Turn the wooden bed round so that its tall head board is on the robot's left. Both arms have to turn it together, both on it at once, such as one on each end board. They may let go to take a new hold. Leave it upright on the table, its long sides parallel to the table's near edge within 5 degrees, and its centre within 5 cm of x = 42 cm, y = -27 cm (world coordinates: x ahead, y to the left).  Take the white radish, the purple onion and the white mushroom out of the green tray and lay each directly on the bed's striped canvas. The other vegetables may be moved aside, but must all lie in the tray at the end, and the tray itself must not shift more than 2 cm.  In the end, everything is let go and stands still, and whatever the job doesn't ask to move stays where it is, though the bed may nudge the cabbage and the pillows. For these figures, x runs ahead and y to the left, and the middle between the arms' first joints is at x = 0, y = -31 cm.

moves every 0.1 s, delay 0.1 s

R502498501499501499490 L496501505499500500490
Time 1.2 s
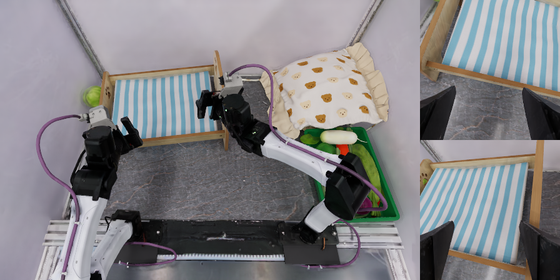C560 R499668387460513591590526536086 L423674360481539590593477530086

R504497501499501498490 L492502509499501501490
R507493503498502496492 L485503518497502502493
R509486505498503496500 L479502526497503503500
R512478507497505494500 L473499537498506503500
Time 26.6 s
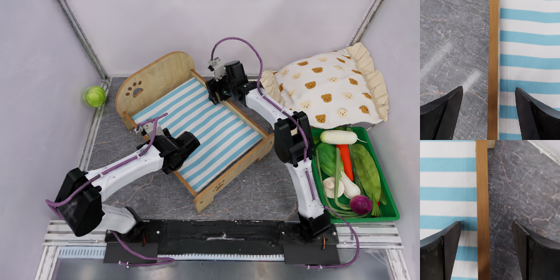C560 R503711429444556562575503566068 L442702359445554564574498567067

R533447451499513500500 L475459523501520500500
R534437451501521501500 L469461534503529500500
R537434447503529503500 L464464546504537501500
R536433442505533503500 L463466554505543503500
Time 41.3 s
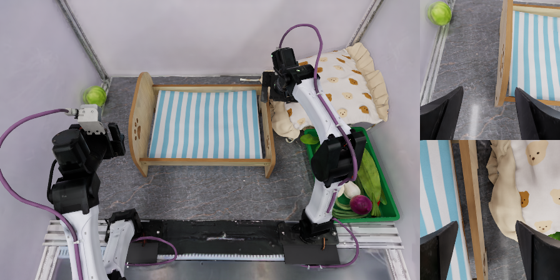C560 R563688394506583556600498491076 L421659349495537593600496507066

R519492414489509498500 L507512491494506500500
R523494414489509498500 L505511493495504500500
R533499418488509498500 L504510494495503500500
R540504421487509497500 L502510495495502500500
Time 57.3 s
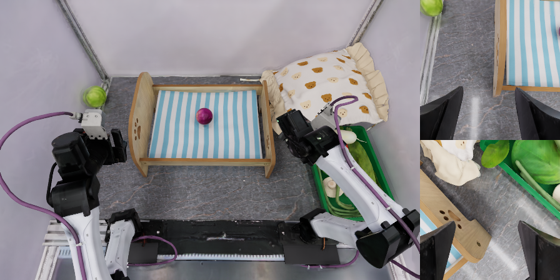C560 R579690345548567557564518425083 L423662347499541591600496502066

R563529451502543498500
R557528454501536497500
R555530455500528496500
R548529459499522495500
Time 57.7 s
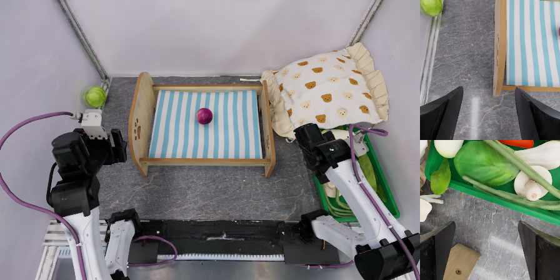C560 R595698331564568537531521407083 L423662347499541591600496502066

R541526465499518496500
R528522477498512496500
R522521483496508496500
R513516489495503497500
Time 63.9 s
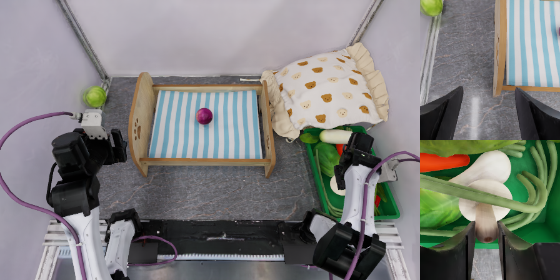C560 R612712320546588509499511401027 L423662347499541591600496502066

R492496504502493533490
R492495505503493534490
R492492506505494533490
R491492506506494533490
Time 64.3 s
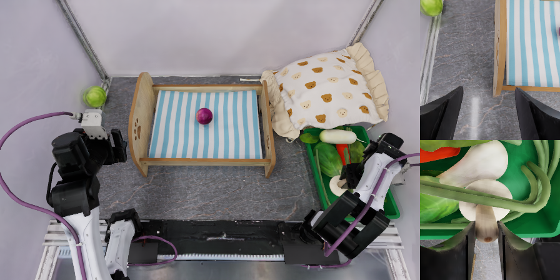C560 R613713320517598507497508400027 L423662347499541591600496502066

R489493505507495533490
R486492504508496533490
R485491505509496533490
R481486505512496532490
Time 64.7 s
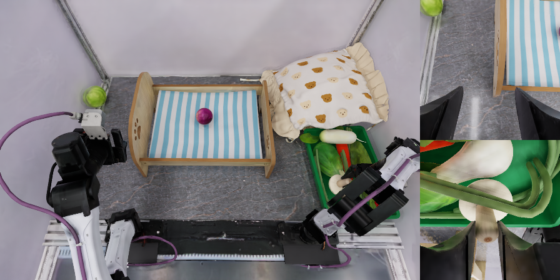C560 R613715320489599510496510401027 L423662347499541591600496502066

R479481506514497531490
R476474505515498522490
R475468506516499514490
R476467506514500509490
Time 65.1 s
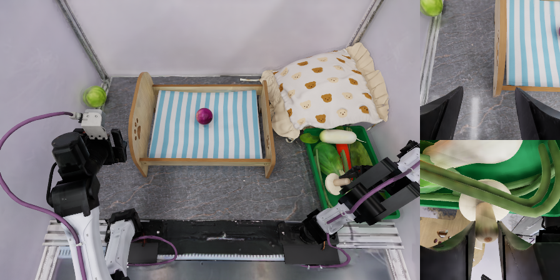C560 R609713320468593518496517402027 L423662347499541591600496502066

R478467506514501506490
R483474504510501505490
R487481504508502506490
R491486504506502506490
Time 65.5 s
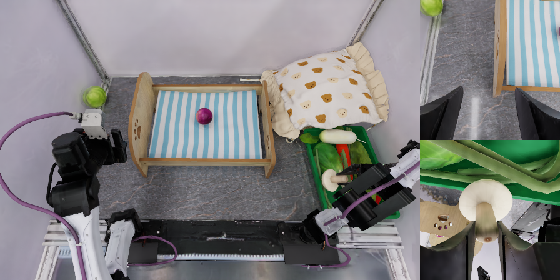C560 R606708321468592524497525403027 L423662347499541591600496502066

R493488504505502505490
R494488504505502505490
R494489504504502505490
R495490503504502504490
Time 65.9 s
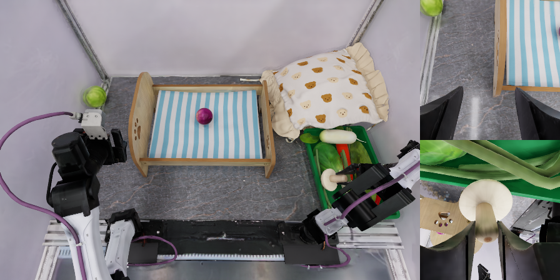C560 R605707321466590526496526404027 L423662347499541591600496502066

R497492503503501502490
R498495502
R500497501
hold
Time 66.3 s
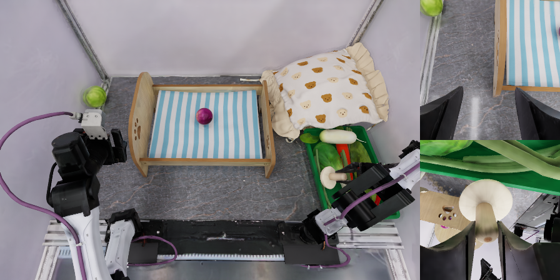C560 R604705322464589529494529404027 L423662347499541591600496502066

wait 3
R497498503501498498490
R493494507502496497490
R485487514505492495490
R479482521507489493490
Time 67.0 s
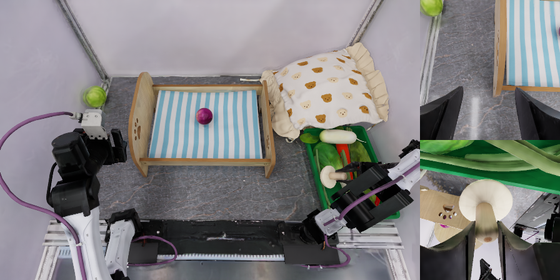C560 R603703323466589529498531405027 L423662347499541591600496502066

R470474529509485491490
R465470534511484490490
R458464541513481488490
R454460545514480487490
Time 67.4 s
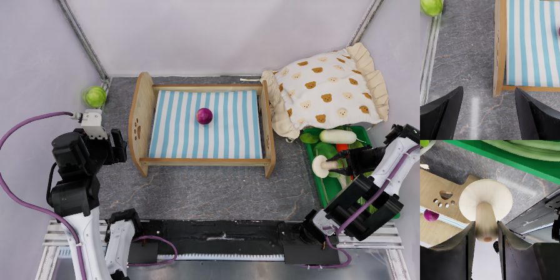C560 R593694333470590532524540411027 L423662347499541591600496502066

R452461551516479486490
R452464555516479485490
R453474559514484485490
R453483564512488485490
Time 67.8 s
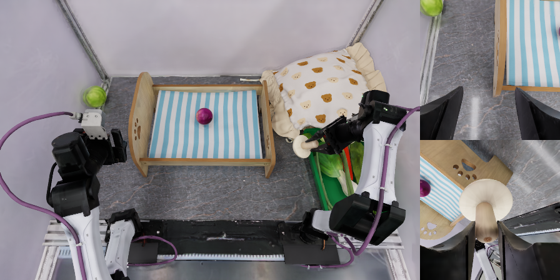C560 R575680347470587538554549432027 L423662347499541591600496502066

R452495569510492487490
R451500572510494488490
R450502575511496488490
R448502576513496489490
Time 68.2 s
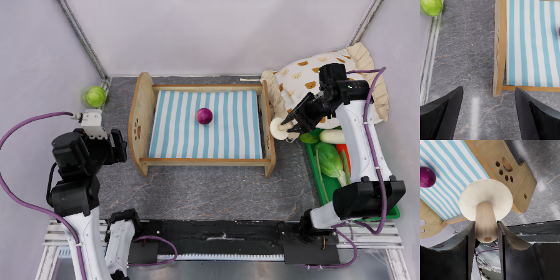C560 R558678365472588538569546445027 L423662347499541591600496502066

R446502576514495489490
R445503574514494490490
R450512568514494490490
R455521561513494490490
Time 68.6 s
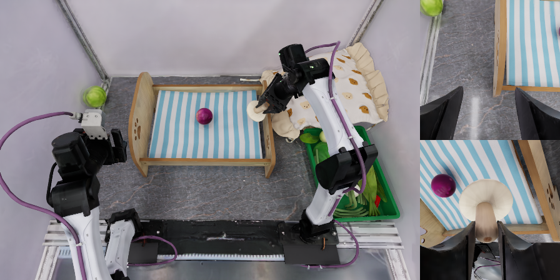C560 R539678385473586543579545458027 L423662347499541591600496502066

R468531547510497492490
R476533541510499494490
R484531533510500495490
R488532528509500496490
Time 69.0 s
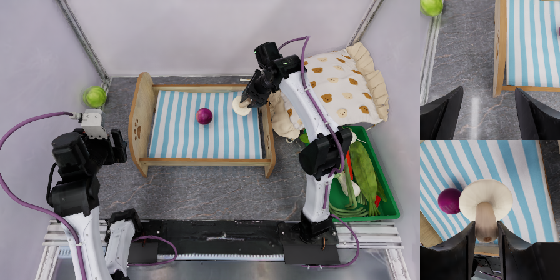C560 R531686393476586545583543463027 L423662347499541591600496502066

R490533524508499496490
R490532522508499497490
R491528520508500497490
R492524519508500497490
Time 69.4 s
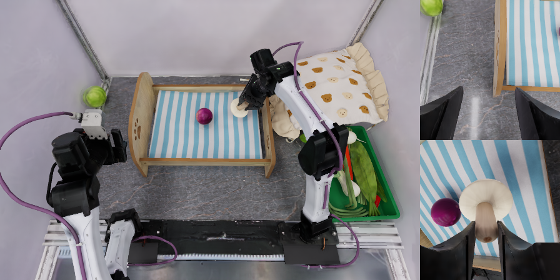C560 R530695395477586545584541465027 L423662347499541591600496502066

R492517517508500497490
R493514516508500498490
R494512514507500498490
R495510513506500498490
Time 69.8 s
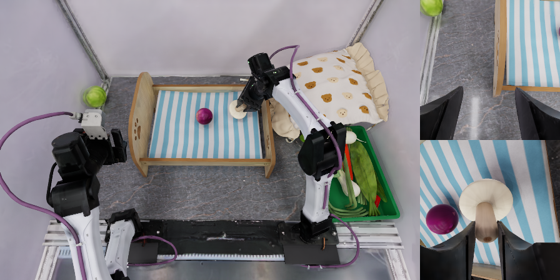C560 R529698397476585547584542466027 L423662347499541591600496502066

R495507512506501498490
R495506511506501498490
R496506511505501498490
R496506510505501497490
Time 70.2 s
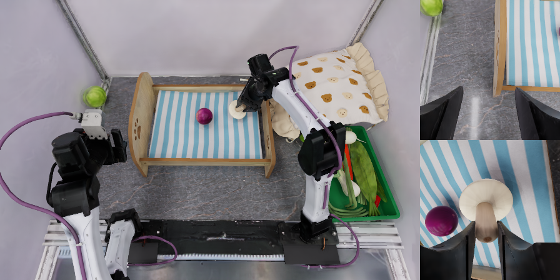C560 R529699398476585548584542467027 L423662347499541591600496502066

R496505509504501498490
R497505507503501498490
R499505505
R501505504
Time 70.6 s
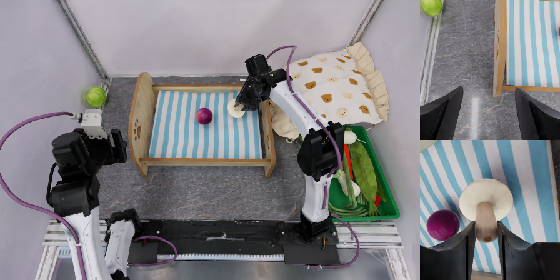C560 R528699399478583551585542468027 L423662347499541591600496502066

R501504502
R500503500
hold
hold
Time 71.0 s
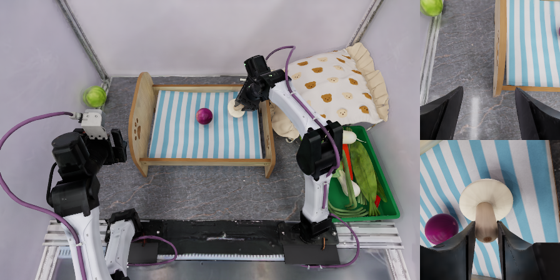C560 R528700400479583551585541468027 L423662347499541591600496502066

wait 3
R500498499500500501540
R501497499500499500540
R501492497500499500540
R502487495500498500509
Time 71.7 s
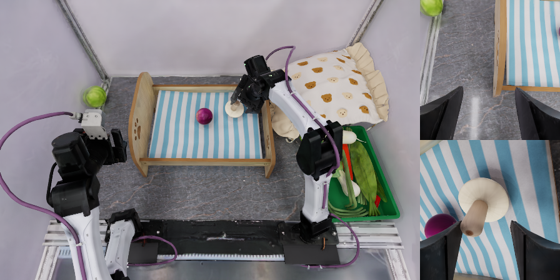C560 R528700400479583551585541468066 L423662347499541591600496502066

R507476490500496498505
R510465486501494498500
R519460479502489495500
R527461473503486493500
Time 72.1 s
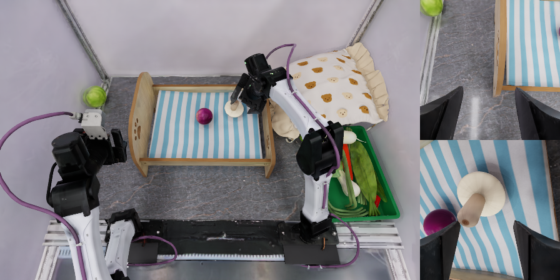C560 R530697398480585549588538470071 L423662347499541591600496502066

R533464467503477488500
R537465468504471485500
R543472465504465482500
R546478462503462481500
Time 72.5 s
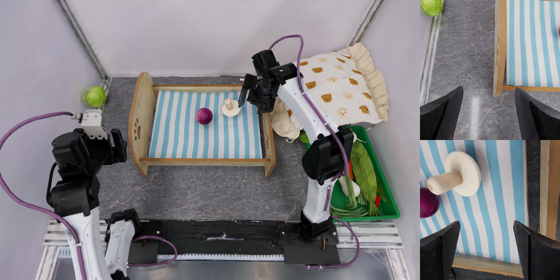C560 R538690391481587546596526491071 L423662347499541591600496502066

R552481460504460480500
R556485457503459479500
R561490460503458479500
R564494465502458479500
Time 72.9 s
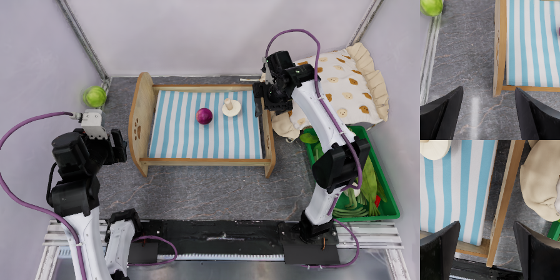C560 R553685382483589541596506526071 L423662347499541591600496502066

R573501472502458479500
R578506477502459479500
R581509483502460481500
R580510489502460482500
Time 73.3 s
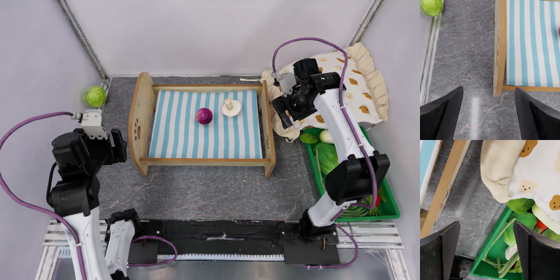C560 R576688375489593535582488556071 L423662347499541591600496502066

R578510495503460483500
R577511498504459483500
R571511499505458483500
R566509500506457483500
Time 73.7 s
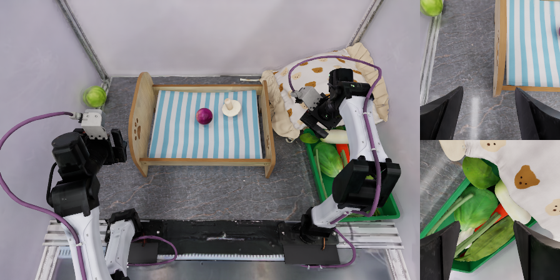C560 R601694372495595530559479578071 L423662347499541591600496502066

R558510502506462486500
R553511504506468489500
R544511506506473492500
R536514506505477493500
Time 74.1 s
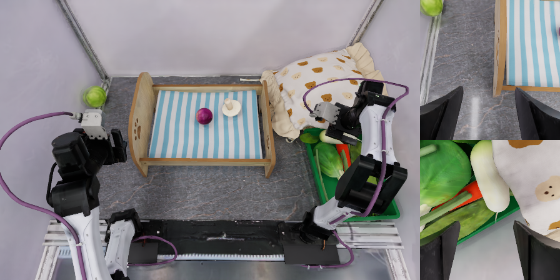C560 R620698370499595531532471590071 L423662347499541591600496502066

R524515506504480496500
R516515506502484497500
R507510505502488500500
R501505505502492501500
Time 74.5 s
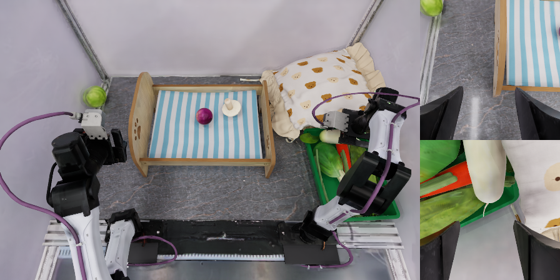C560 R627701371501594533517468593071 L423662347499541591600496502066

R497504502502495503500
R496505501501497503500
R496505499501498504500
R496505499500498504500
